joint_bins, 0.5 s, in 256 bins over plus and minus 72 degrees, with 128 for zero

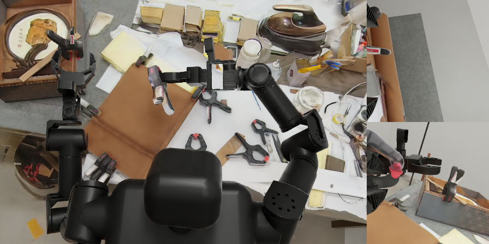R joints -61 -32 52 -85 -132 55 -7, 471 86 257, 4 97 -23, 35 -23 -91, 22. L joints 2 24 14 -117 15 10 -2, 567 388 281, 97 1 22, 6 -98 -19, 94. Camera -37 5 1167, 36 0 -93, 4 -100 1

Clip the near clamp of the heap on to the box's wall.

128 128 128 128 128 128 128 0 132 132 121 141 113 86 118 255
